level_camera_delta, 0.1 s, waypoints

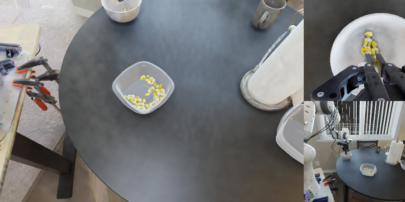R -122 491 708, 1 100 0, -49 1 87, 13. Camera 587, 1 89 46, 100 -1 0

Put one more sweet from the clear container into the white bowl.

R507514507500500502487
